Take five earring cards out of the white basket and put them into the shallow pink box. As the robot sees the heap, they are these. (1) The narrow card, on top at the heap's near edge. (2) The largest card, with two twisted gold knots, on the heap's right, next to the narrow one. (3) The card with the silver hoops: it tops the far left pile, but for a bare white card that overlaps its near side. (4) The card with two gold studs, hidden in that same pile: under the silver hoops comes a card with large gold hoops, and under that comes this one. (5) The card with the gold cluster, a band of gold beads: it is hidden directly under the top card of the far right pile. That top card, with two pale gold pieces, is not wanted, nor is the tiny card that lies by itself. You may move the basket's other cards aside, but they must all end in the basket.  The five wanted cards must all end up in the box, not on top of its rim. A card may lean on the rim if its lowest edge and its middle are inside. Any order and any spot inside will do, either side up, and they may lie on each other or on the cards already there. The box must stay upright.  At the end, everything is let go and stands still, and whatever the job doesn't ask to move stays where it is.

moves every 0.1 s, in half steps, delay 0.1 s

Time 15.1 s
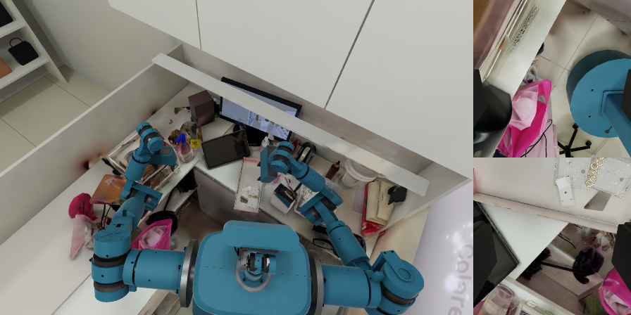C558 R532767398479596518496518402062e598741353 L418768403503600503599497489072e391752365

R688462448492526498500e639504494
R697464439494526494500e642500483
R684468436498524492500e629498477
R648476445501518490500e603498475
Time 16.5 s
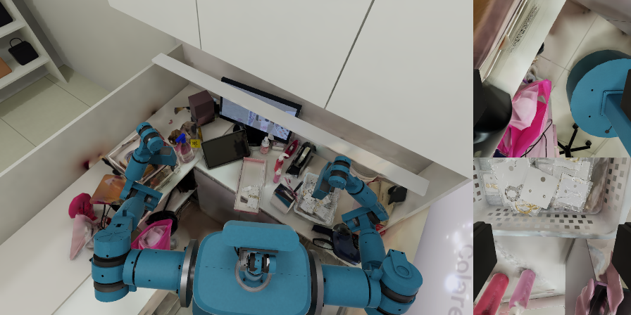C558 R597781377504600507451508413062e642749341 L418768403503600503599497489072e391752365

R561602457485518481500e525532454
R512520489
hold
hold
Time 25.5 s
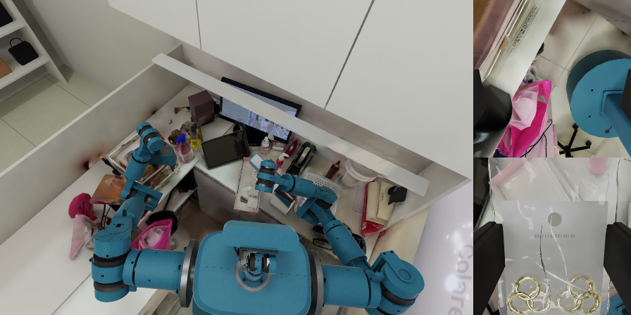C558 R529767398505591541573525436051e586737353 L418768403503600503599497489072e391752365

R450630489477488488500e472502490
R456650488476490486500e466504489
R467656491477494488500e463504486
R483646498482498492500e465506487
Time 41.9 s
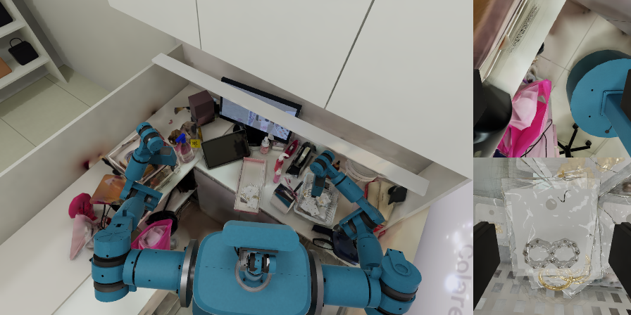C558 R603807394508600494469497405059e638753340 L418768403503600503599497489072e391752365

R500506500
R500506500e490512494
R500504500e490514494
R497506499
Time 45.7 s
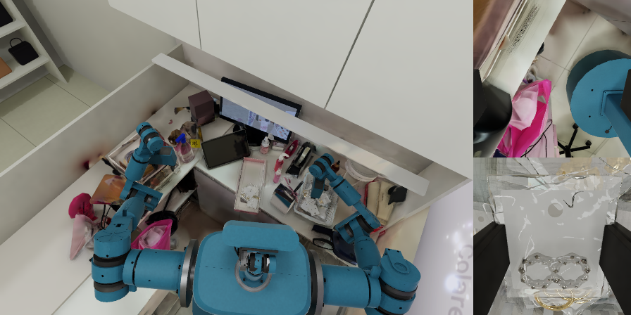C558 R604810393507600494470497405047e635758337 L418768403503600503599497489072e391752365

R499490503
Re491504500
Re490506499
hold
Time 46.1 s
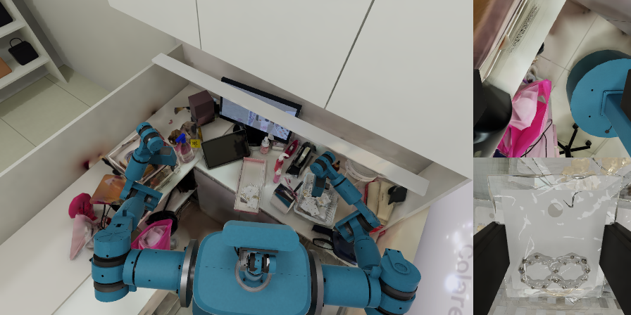C558 R604808394507600495470497405047e635757338 L418768403503600503599497489072e391752365

hold
hold
R495488498499500503500e499498503
R480458493501498506500e504490507
R462422485505494513500e510480513
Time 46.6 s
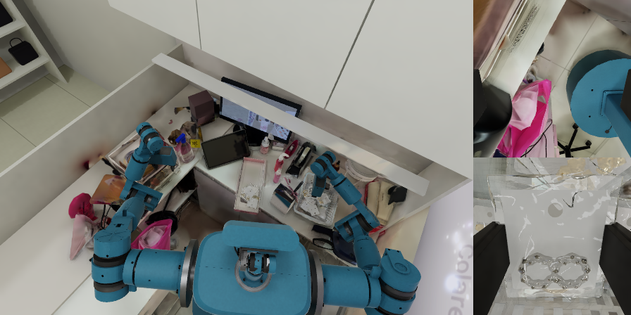C558 R603806393506600494470496405047e635757338 L418768403503600503599497489072e391752365

R454390475507490517500e512472518
R459368463510488515500e514466522
R468360451514484513500e514462522
R485364440517480509500e516460521
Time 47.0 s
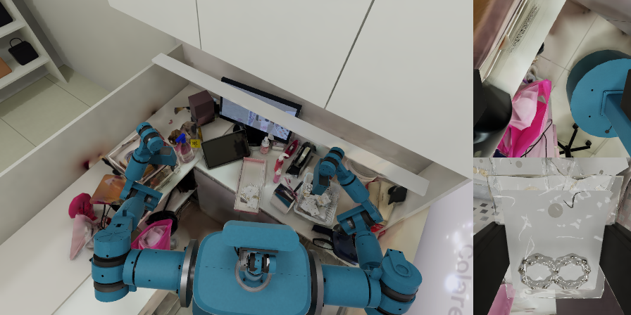C558 R593779384494600501480500402047e638750343 L418768403503600503599497489072e391752365

R502378437519478505500e518460520
R515400441521480500500e516462516
R523422451520484496500e512468514
R522446465518488495500e509474511
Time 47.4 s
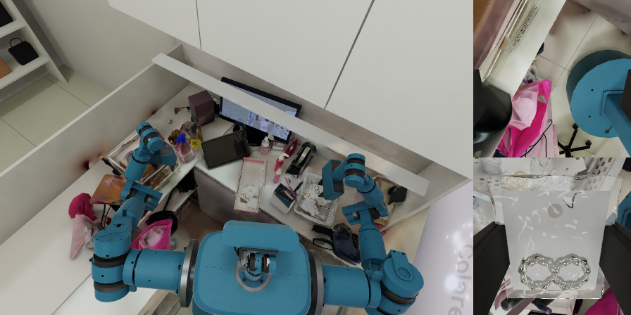C558 R594759372492599512493511401047e640743346 L418768403503600503599497489072e391752365

R514470481511494496500e506486506
R506488494e501494502
hold
hold
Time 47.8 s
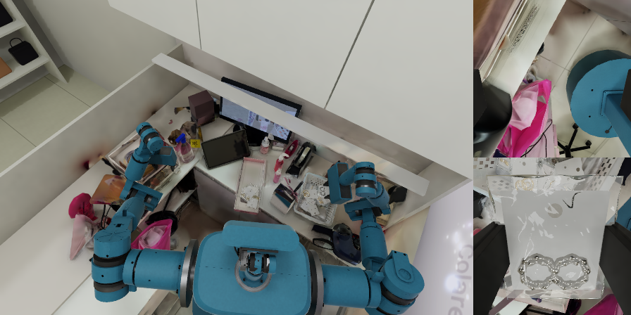C558 R597753368494598518497518402047e641740347 L418768403503600503599497489072e391752365

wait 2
R485502506499498503500e490502503
R444504527496496509500e464504513
R393508550492494514500e427504525
R354516567492492514500e396504530
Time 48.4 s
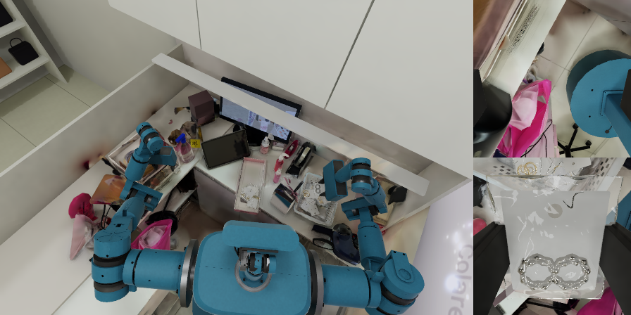C558 R589753373489598516498516401047e635740349 L418768403503600503599497489072e391752365

R330522574493492513500e376504528
R324528570494492510500e365502520
R331532562498492505500e369498511
R354532549503492501500e382496502
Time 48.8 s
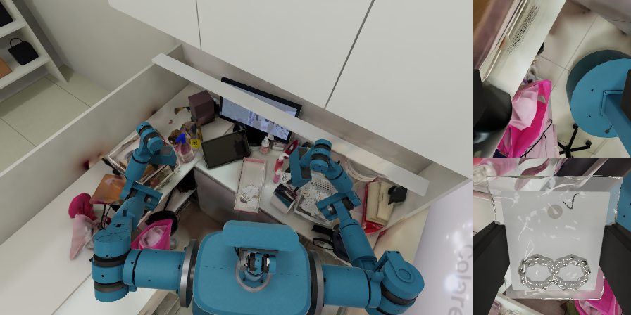C558 R554758389480597511502512401047e611740354 L418768403503600503599497489072e391752365

R389528534503492498500e407496497
R432518517e443496497
R473506506e478498498
R496500500
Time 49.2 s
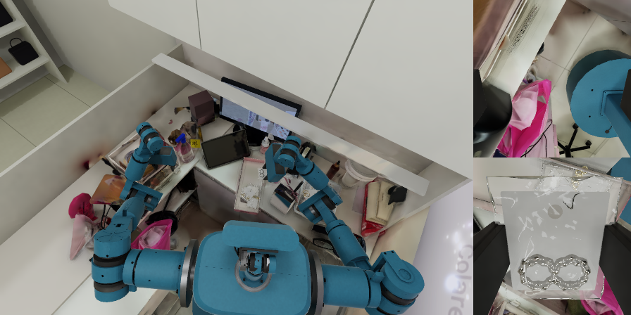C558 R534763395479597512506514401047e594739354 L418768403503600503599497489072e391752365

hold
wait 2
R491514500499496498500e497500499
R468546500495488496500e487500498
R446588498491482491500e474500494
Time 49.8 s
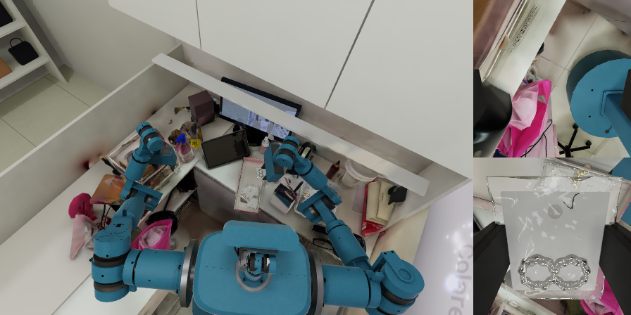C558 R532765396480597511509513401047e593739354 L418768403503600503599497489072e391752365

R437624498488478486500e461498492
R443648500489478483500e456498490
R461656508493482483500e454500487
R483646519498484485500e456502486
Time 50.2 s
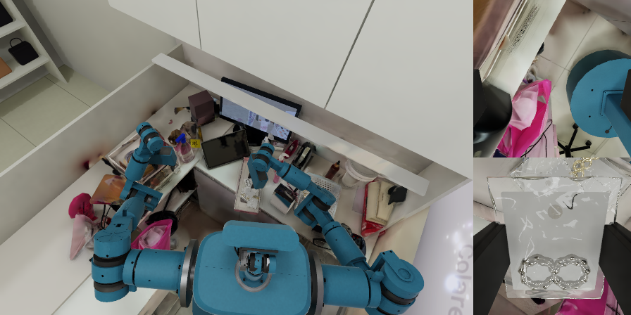C558 R519797397490599501527504404047e584739352 L418768403503600503599497489072e391752365

R499624523502488487500e458502487
R512592525505492488500e468502488
R511554517504496491500e477500492
R504520507e492500498
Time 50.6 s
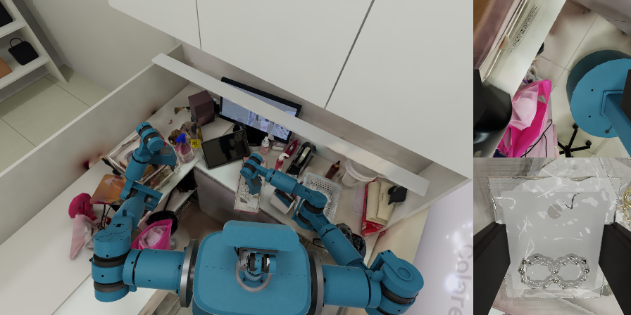C558 R520816401497600503533504406047e578739350 L418768403503600503599497489072e391752365

hold
hold
hold
hold
R500500500500500500514
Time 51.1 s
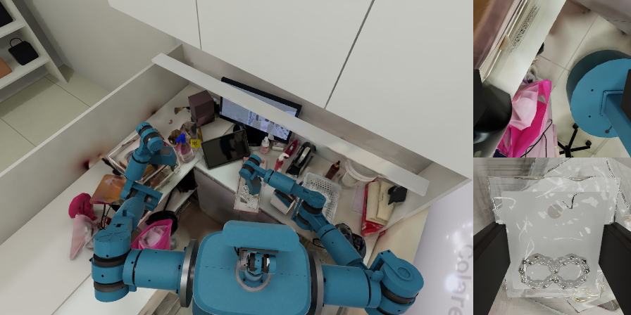C558 R520818402498600503534504406047e577739349 L418768403503600503599497489072e391752365

R500500500500500500511
hold
hold
hold
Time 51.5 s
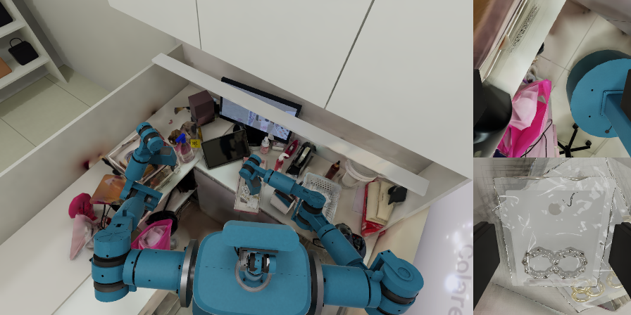C558 R520818402498600503534504406059e577739349 L418768403503600503599497489072e391752365

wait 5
R497490495e505502502
R490464487499498503500e512500505
R487432480500498504500e521498509
R488402479504502507500e526498510
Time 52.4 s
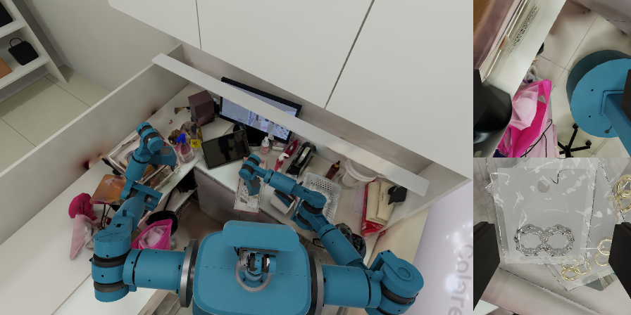C558 R518813399497600502535503406059e578739350 L418768403503600503599497489072e391752365

R497378483508504507500e529498511
R510364490514506508500e529496511
R522364495517508509500e528496510
R532378500517512509500e525496509
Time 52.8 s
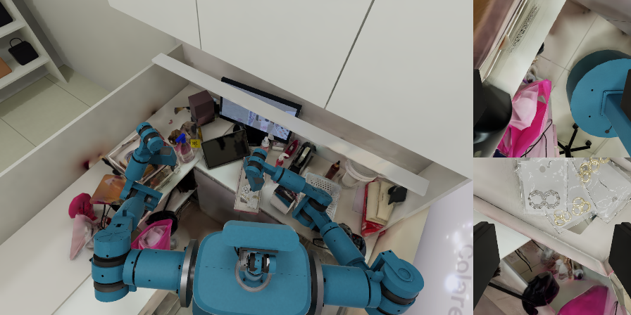C558 R519786395492599510531512405059e583739352 L418768403503600503599497489072e391752365

R531404503515512510500e520498507
R522442502510506506500e514500504
R510478501e504500503
R503496501
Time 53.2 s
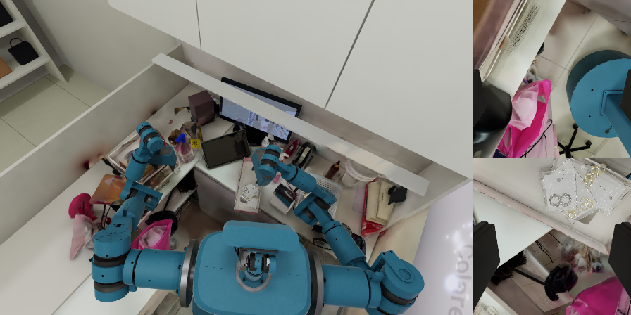C558 R524770395488598519524521405059e587738353 L418768403503600503599497489072e391752365

hold
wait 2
R514498497498502501500e510502501
R558488489494506501500e542506506
R614476478489508501500e580508508
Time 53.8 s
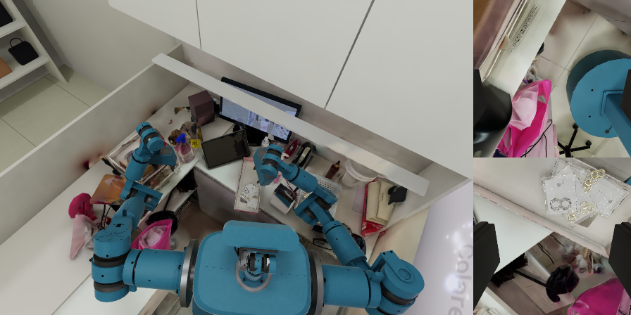C558 R528768395489598518522521405059e591738353 L418768403503600503599497489072e391752365

R658468467490510499500e611510507
R684462460494512497500e628508500
R692460455496512493500e630506492
R680464453500510491500e618502485
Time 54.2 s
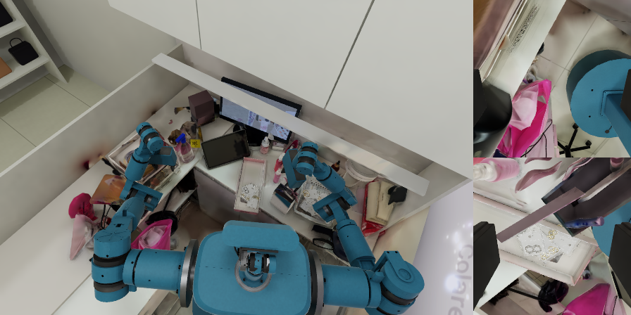C558 R562762387492599512516513402059e612740354 L418768403503600503599497489072e391752365

R646472458502508492500e595502482
R590482473503506496500e558500486
R534494490e524500494
R506500499
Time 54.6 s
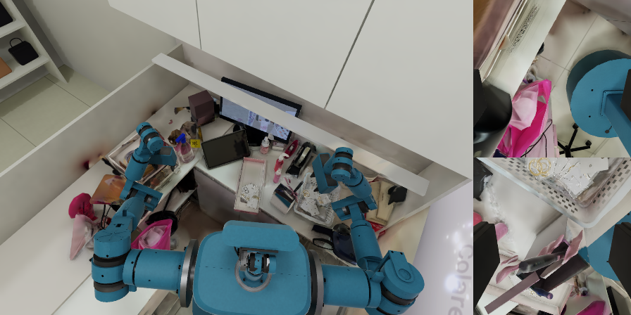C558 R588756379497599514511514402059e629741351 L418768403503600503599497489072e391752365

hold
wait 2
R500510504497502499500e499502498
R496538518491506500500e502514492
R498574533487514501500e505526484
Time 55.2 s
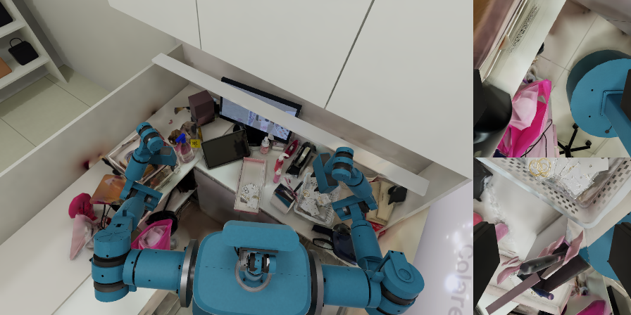C558 R587758381497599512510513401059e630741351 L418768403503600503599497489072e391752365

R508608544482520496500e505536476
R524634546480520493500e505542472
R539646542483520489500e506542469
R551640531488518486500e507538471
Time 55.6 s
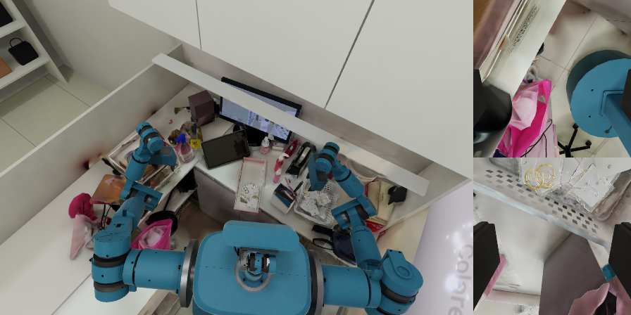C558 R591786392501600499495499400059e631749346 L418768403503600503599497489072e391752365

R552614519490512487500e506532474
R536572507495508491500e503520485
R514528501e502508492
R503506498
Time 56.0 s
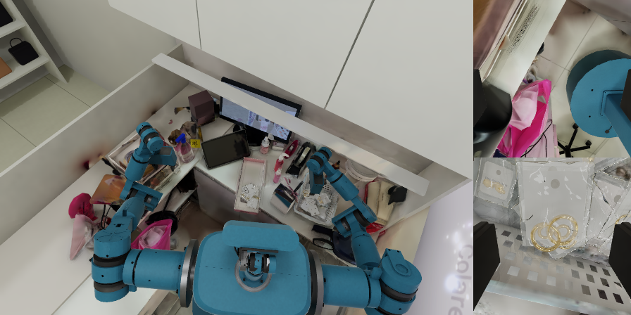C558 R598801394507600495489496401059e631754342 L418768403503600503599497489072e391752365

hold
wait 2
R504516500e508498498
R510548497e522500490
R513556495499500498500e524502489
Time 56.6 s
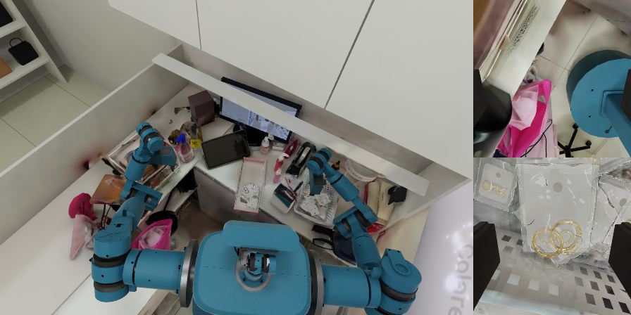C558 R599806395507600496489497401059e633754341 L418768403503600503599497489072e391752365

R510530494e511500496
R503506498
hold
hold
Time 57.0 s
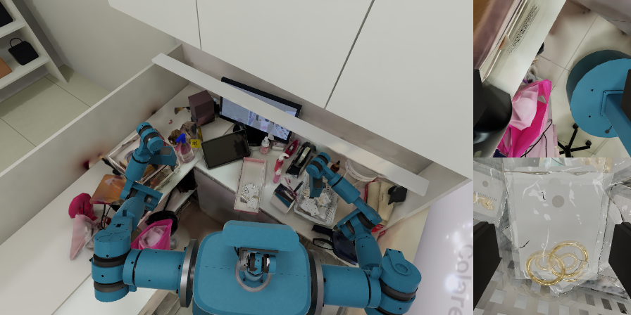C558 R600810394508600495488496401059e636754340 L418768403503600503599497489072e391752365

hold
R499502498
R499504498
R500504500
R499506498
R499506498
R499504498
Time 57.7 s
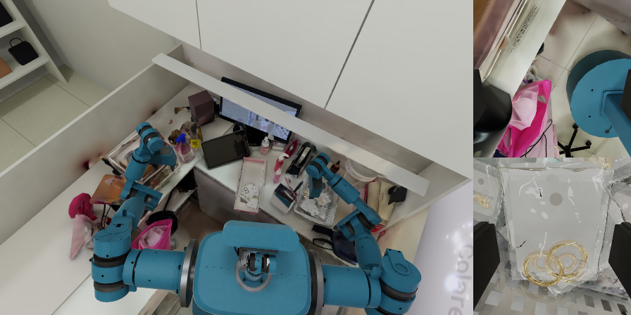C558 R600811394508600495488496401059e635755339 L418768403503600503599497489072e391752365

R499504498e489510497
R500504500e488512495
R496506497
R499504498
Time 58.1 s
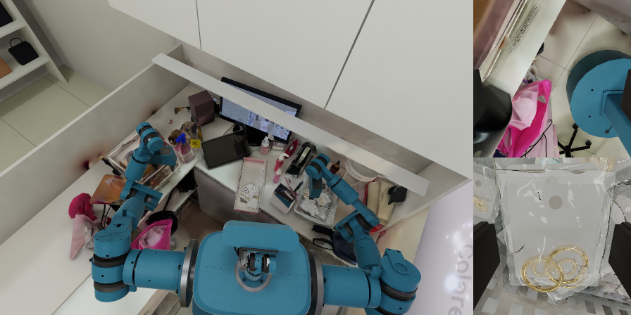C558 R600812393508600495488496401059e634756339 L418768403503600503599497489072e391752365

hold
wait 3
R499502503498498501500
R497504504
R498506501
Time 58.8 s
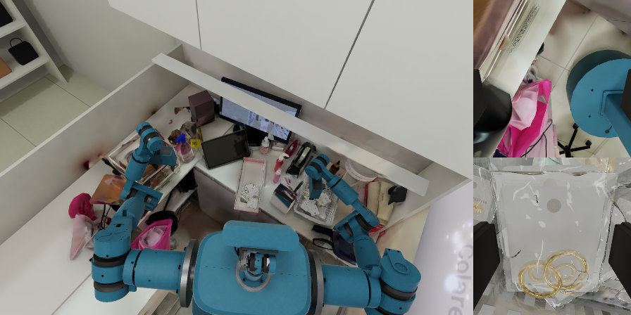C558 R600813393508599494489495401059e634757338 L418768403503600503599497489072e391752365

R500508500
R500506500
hold
hold
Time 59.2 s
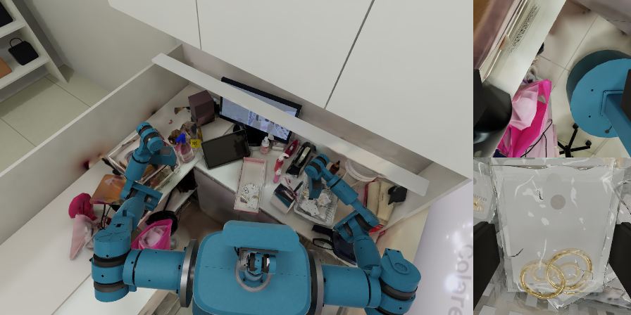C558 R600814394508600494489495401059e634757338 L418768403503600503599497489072e391752365

R502500499501500502495
R500500500501500502495
R500500500500500500493
R500500500500500500493
R500500500500500500493
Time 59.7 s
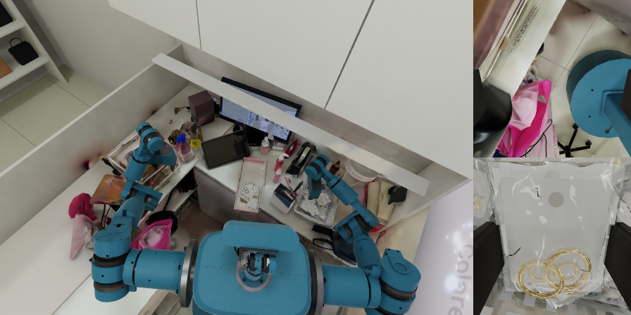C558 R599814393507600494489495401052e634757338 L418768403503600503599497489072e391752365

R500500500500500500493
R500500500500500500493
R500500500500500500493
R500500500500500500495
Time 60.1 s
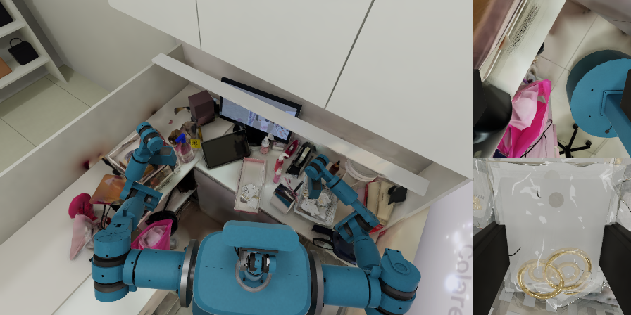C558 R599814393507600494489495401047e634757338 L418768403503600503599497489072e391752365

R500500500500500500495
R500494500500500500507
R500490500
R500482500
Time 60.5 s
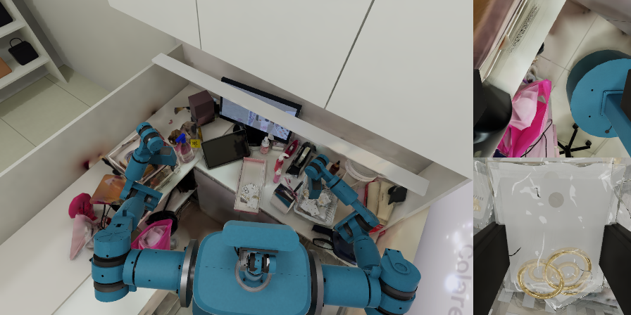C558 R600814393508600494489495401047e634757338 L418768403503600503599497489072e391752365

R500474500
R501476502e492502502
R500490500e492506498
R496500500
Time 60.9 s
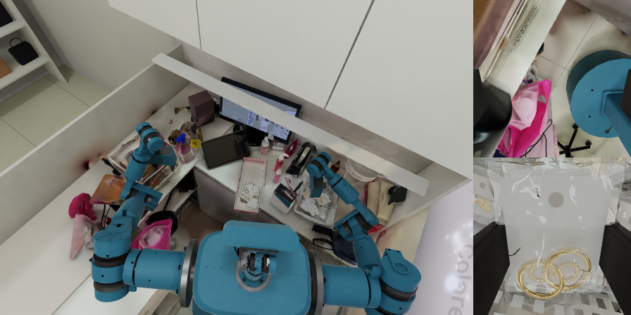C558 R600809393508600494489495401047e634756339 L418768403503600503599497489072e391752365

hold
hold
R502500495503500501500e510502494
R505502476505500502500e535504481
R510506451506500503500e561504466
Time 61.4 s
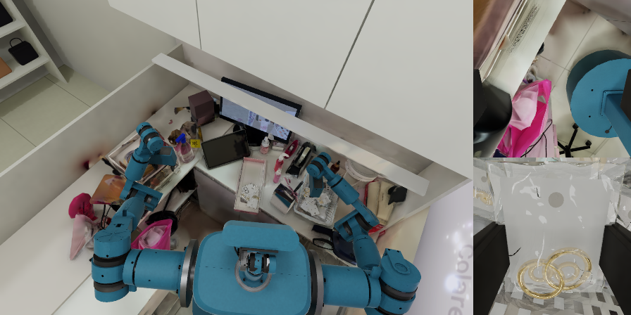C558 R600809392507600496489497401047e636757338 L418768403503600503599497489072e391752365

R509512426505500504500e576502456
R509514408503498505500e578500450
R508514411500496504500e568498453
R506510437e543498470
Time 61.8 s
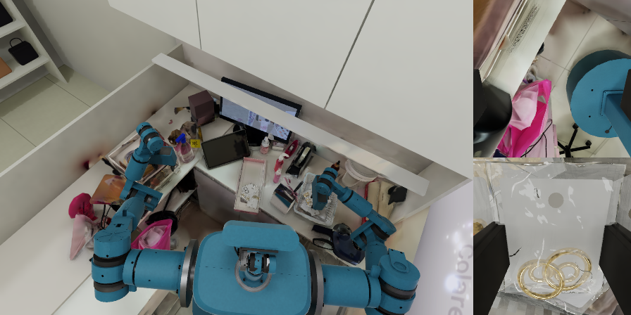C558 R600811377503600500490500401047e649757330 L418768403503600503599497489072e391752365

R504504475e517498489
R502502495
hold
hold
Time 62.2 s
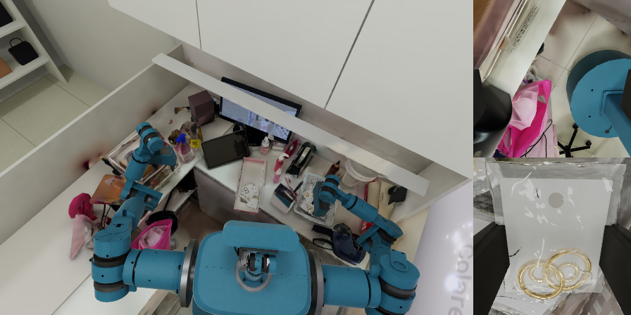C558 R601812371503600499491500400047e654757327 L418768403503600503599497489072e391752365

hold
R500500500498500501514
R500500500498500501509
hold
hold
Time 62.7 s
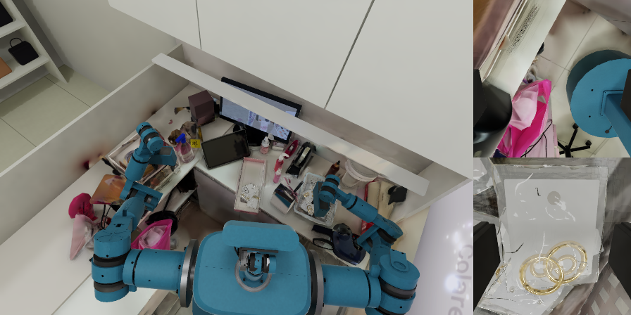C558 R601812371502600499491499400057e654757327 L418768403503600503599497489072e391752365

hold
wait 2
R500488500
R500476500
R501480502
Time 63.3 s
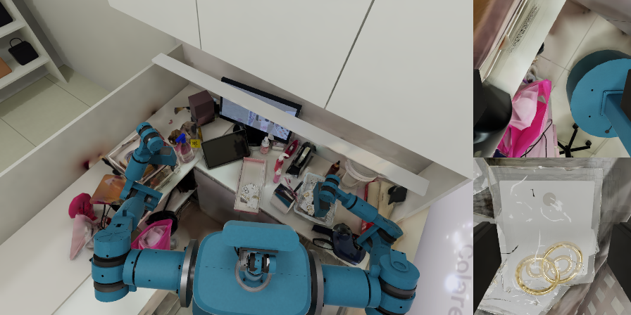C558 R601811370502600498491498400057e654757327 L418768403503600503599497489072e391752365

R501490502
hold
hold
hold
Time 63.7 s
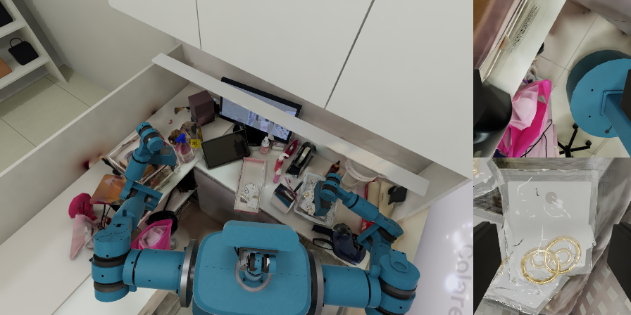C558 R601809371502600498491498400057e653756328 L418768403503600503599497489072e391752365

R501500513e494500506
R504500544501500497500e477498520
R505498575500500496500e457494538
R506494588497498495500e442490548
R505492584496498493500e438488548
